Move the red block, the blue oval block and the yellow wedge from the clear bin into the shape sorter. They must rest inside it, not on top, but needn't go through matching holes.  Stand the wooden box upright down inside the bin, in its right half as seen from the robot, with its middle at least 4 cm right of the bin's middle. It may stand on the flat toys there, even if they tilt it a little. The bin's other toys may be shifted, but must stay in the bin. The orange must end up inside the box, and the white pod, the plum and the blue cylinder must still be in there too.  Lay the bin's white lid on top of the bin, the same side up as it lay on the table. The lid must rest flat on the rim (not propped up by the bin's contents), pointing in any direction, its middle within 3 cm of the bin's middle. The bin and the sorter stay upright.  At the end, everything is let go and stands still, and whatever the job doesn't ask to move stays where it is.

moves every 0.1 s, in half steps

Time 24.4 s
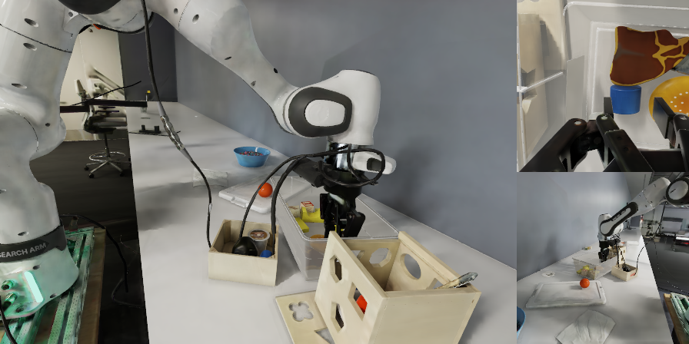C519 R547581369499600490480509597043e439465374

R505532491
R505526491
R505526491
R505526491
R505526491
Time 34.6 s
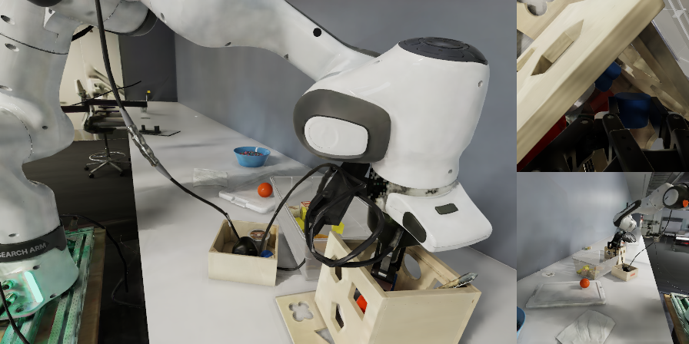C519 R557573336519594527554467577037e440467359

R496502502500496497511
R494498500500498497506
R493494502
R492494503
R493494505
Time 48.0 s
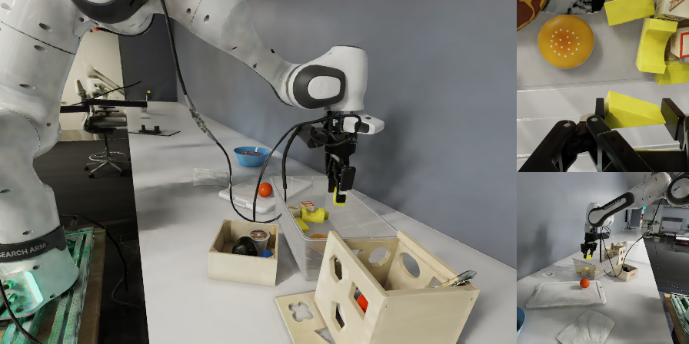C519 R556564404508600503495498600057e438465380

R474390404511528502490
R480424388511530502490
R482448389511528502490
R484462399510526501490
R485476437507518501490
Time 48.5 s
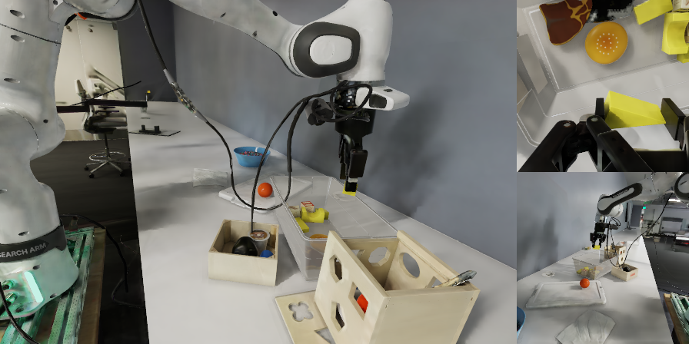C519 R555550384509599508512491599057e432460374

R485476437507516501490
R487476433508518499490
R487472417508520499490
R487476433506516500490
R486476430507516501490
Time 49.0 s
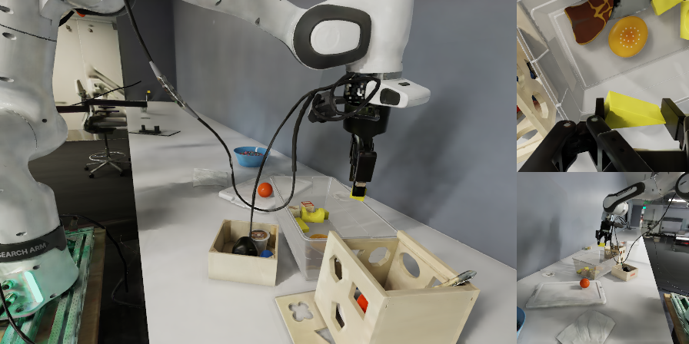C519 R554547372510599512523486596057e430459370

R488476429508518499490
R488476416510520501490
R489478433508516499490
R490480428508516499490
R495478427508518499490
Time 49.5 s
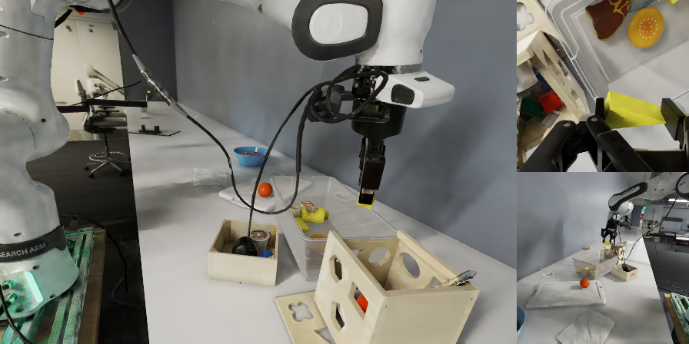C519 R553545358511598516534481592057e429458367

R495478414510520501490
R497480434507516501490
R499480431507516501490
R504484434506516500490
R505486433506516500490
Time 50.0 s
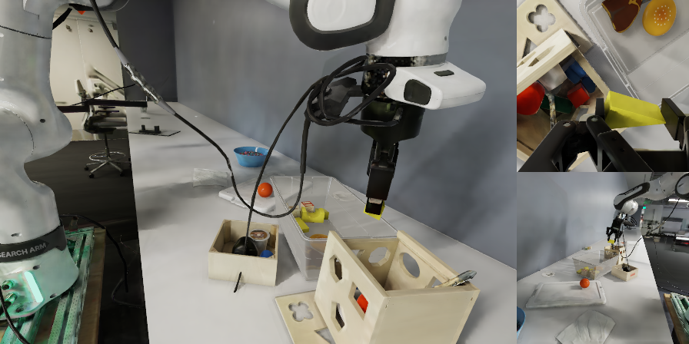C519 R551542345513597520543476587057e429458364

R506488434506516500490
R508492448504512501490
R511496457504510501490
R513498464504508501490
R513498466503508500490
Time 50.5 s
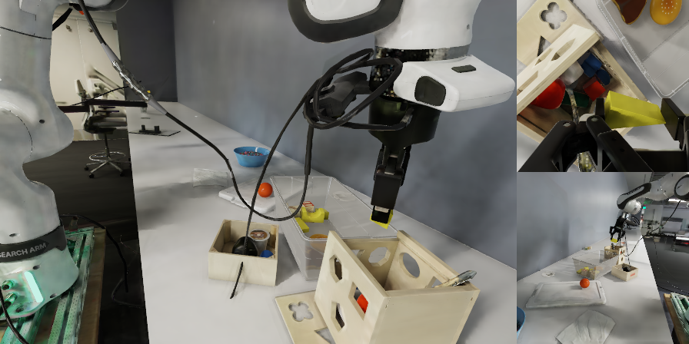C519 R551541338514596522549474583057e429458361

R513498466502508501490
R512498468502506501490
R512496471502506501490
R512496471502506501490
R512498474502506501490
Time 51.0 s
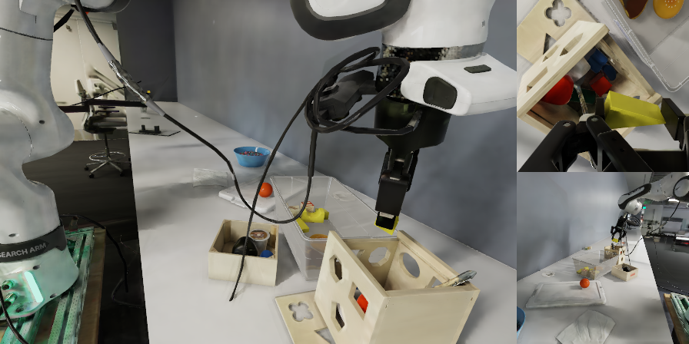C519 R551541334515596523552473581057e430459360

R511498478
R512498484
R510498488
R512498489
R511498491
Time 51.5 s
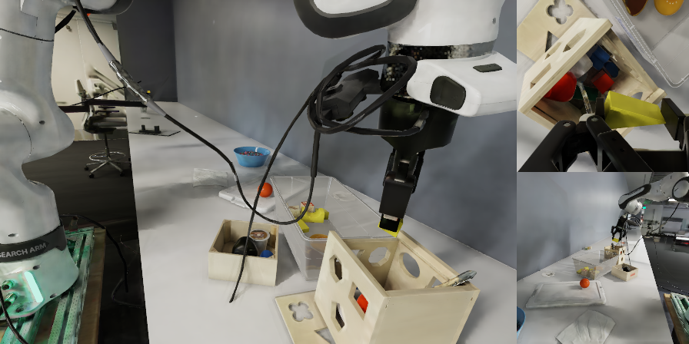C519 R551541332515596524553472580057e431460359

R508500494
R504500498
hold
hold
hold
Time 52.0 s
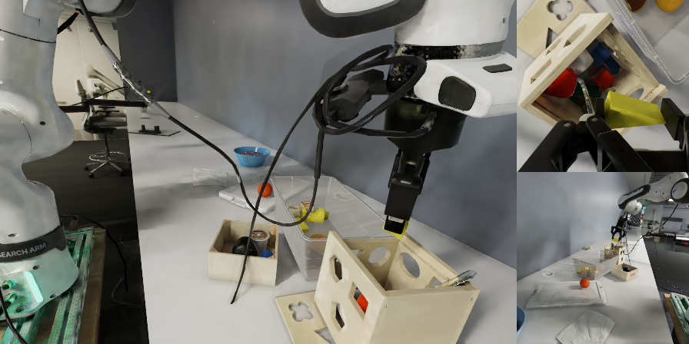C519 R552541331515596523553472580057e432461359

hold
hold
hold
hold
hold
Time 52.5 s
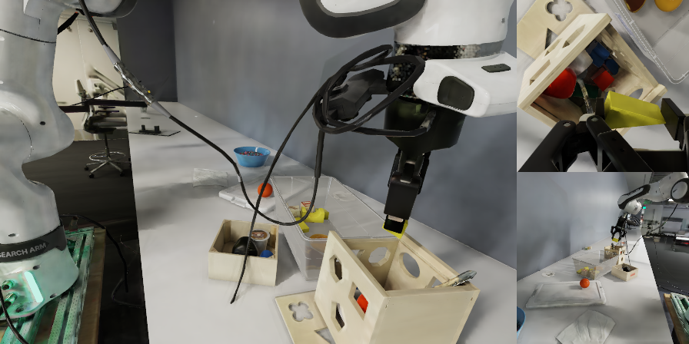C519 R552541331514596523554473580057e432461359

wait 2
R499526507498498499490
R501550514498494499490
R504578517
R511598515
R511586509498496496490
R512580508500496494490
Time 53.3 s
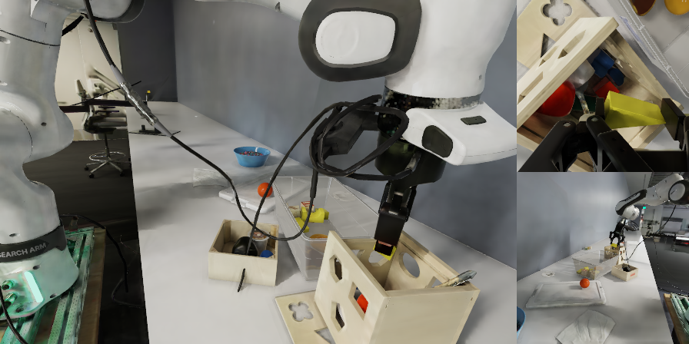C519 R553553334513596523554474580057e435463360

R510566506500496494490
R509558508500496494490
R508552507500494494490
R508538507500494494490
R506534505500494494490
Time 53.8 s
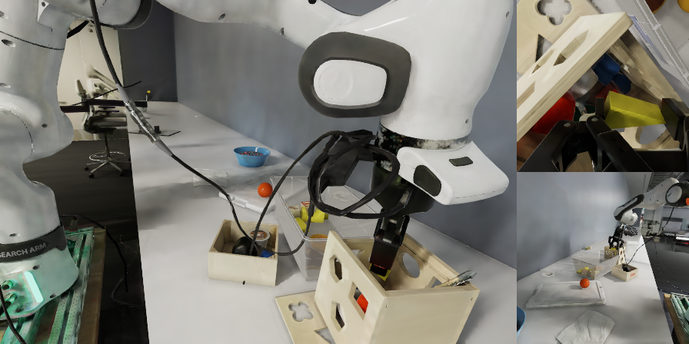C519 R553562335512596523554474580057e437465360

R507530504500496494490
R507530504500496494490
R508530507500496494490
R508530507500496494490
R506530508500494494490
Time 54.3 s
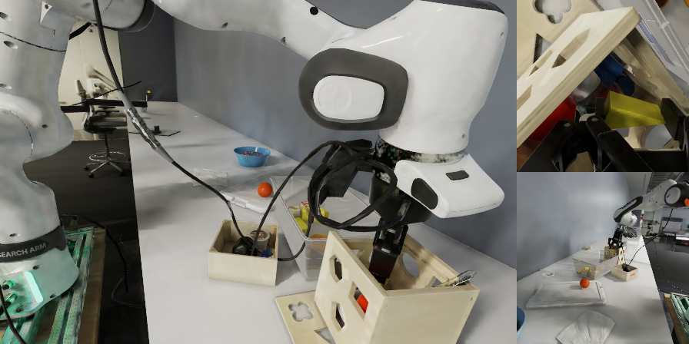C519 R554565335512597523554474580057e439466360

R506528508500494494490
R505524507500494494490
R505518507500496494490
R505514507501496493490
R505510507501496493490
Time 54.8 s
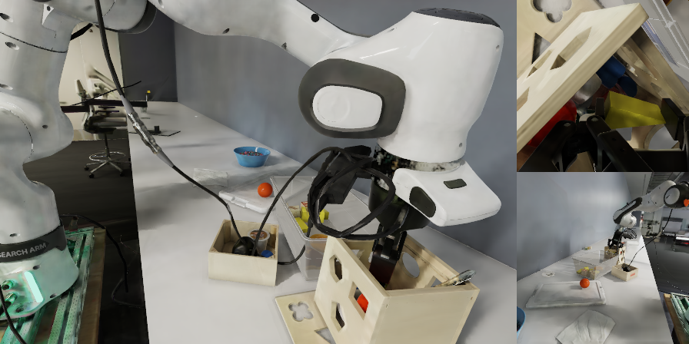C519 R554567335513596523554474580057e439466360

R503510505500494494514
R502510507500494494511
R500508506501496496511
R499506507501498498506
R499500504
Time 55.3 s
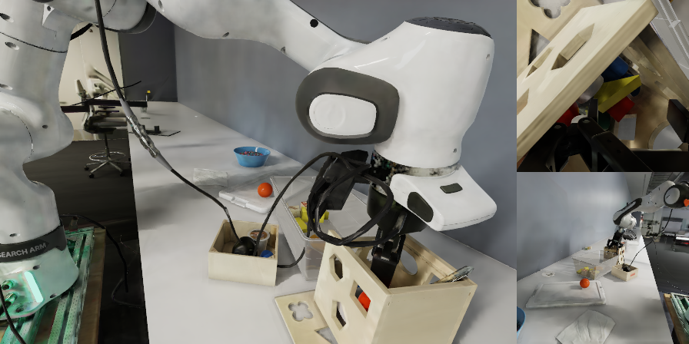C519 R555569336514596523552473581068e439466360

hold
hold
hold
R498496499
R498496499
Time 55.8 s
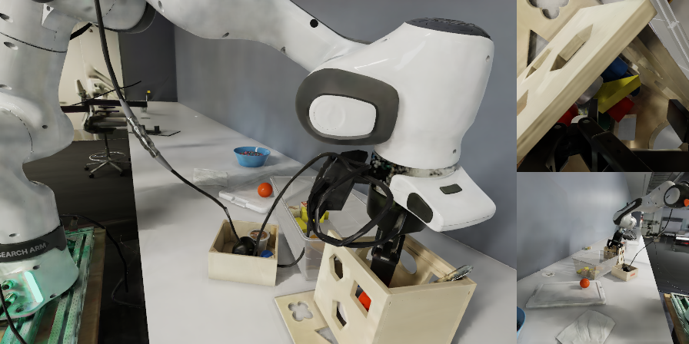C519 R555569336514596523552472581068e439466360

R498496499
R498496499
R498496499
hold
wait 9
R497470495
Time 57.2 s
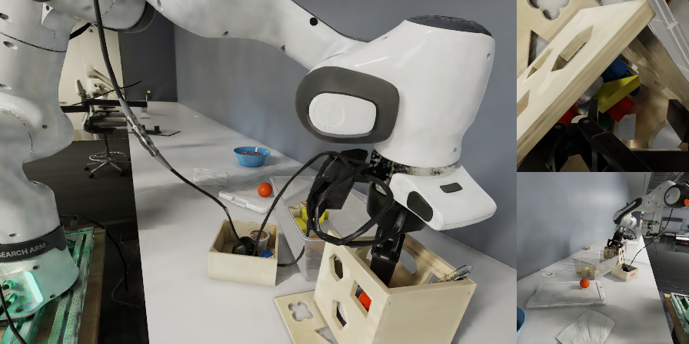C519 R554568336514596524552472581068e438466360

R494438489
R489392485
R487360481
R471364515497500500506
R460382550494502500506
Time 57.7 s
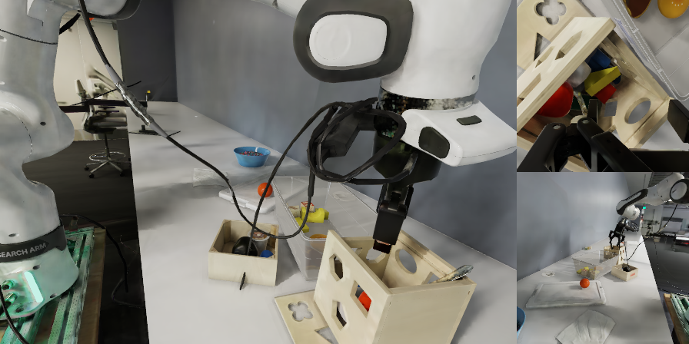C519 R552548337515595526550470581072e432461360

R455426577494502500505
R452464593495502503500
R449490596495502503500
R460504568495504503500
R464508564494504500500
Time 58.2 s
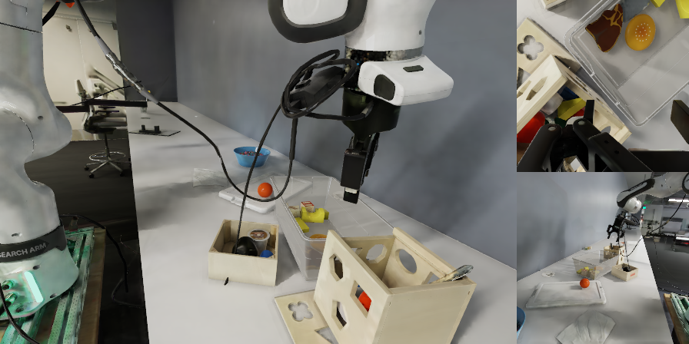C519 R545540353513595527550470581074e422454365

R466508563493504499500
R463508574493504496500
R472506560493504496500
R469506563493504496500
R468508568493504496500
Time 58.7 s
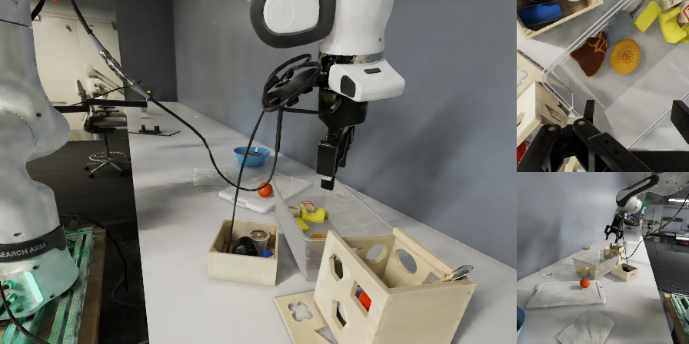C519 R539540366512596527550471582074e415451368

R466510576493506496500
R473510562493506496500
R472512563494504495500
R471514565494504495500
R469516573494504495500
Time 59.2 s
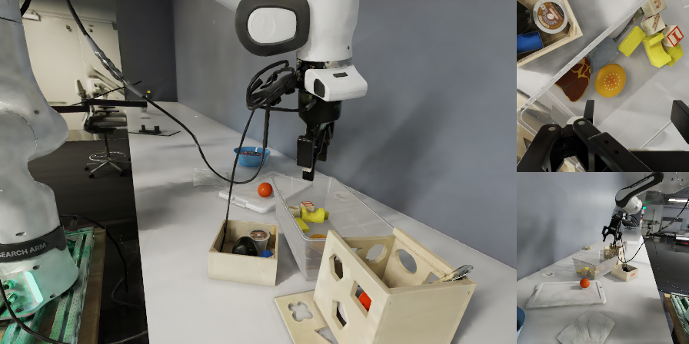C519 R533541381512596526550471582074e409449370

R476512559494504495500
R473514562494504495500
R474516564495504496500
R471518573495506496500
R477516560494506495500
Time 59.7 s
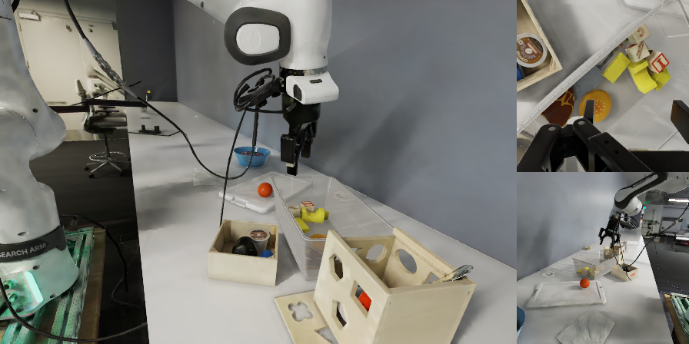C519 R528544395512596526550472582074e405448372

R476516561494504495500
R475518563494504495500
R473520572495504496500
R479518558497504495500
R479520561495504493500
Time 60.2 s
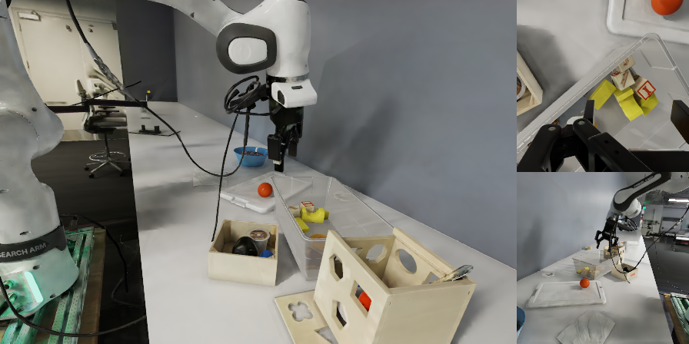C519 R522547408511596525550472582074e402447374

R479522564495504493500
R476526574497504495500
R480520560497504495500
R481522562497504495500
R479524564497504495500
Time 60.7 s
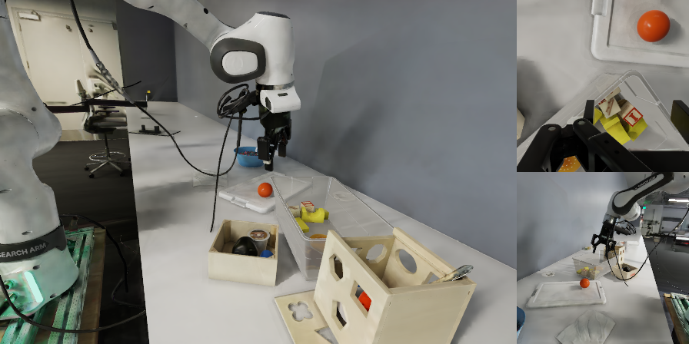C519 R517551421511596525550473582074e401447376

R476528574497504495500
R483524559497504495500
R483528562497504495500
R487528560497504495500
R490530560497504495500
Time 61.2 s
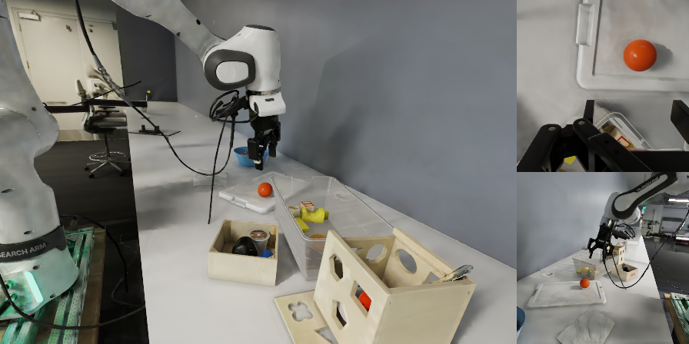C519 R511555433512596525550473582074e401447377

R493530557497504495500
R498528546498504496500
R503524537498504496500
R505522531498504496500
R508520528500504494500
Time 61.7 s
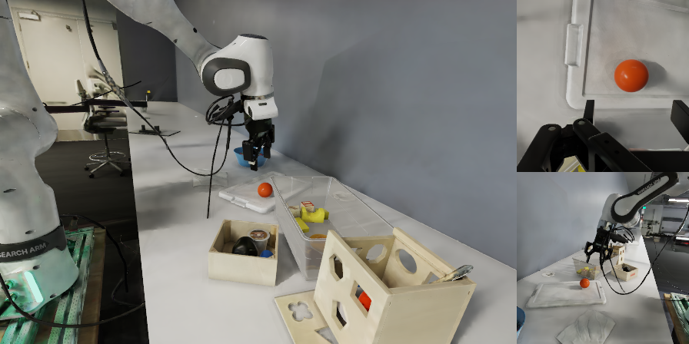C519 R508558440512596524550473582074e402448379

R508518528500504494500
R508518525498504496500
R508516525
R508516525
R509514523500502494500
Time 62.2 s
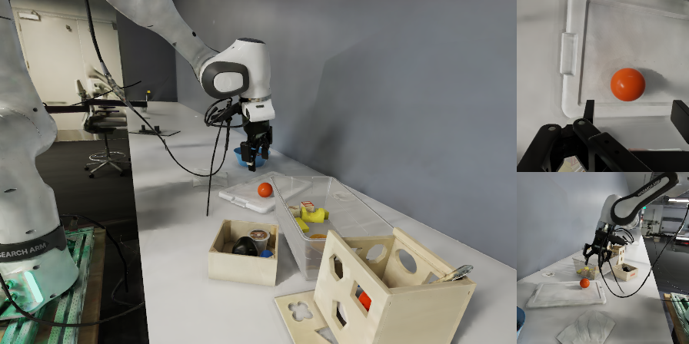C519 R506560444512596524551473582074e403448380

R511512518500502494500
R512510513500502494500
R513510509498504496500
R513510509
R513510509
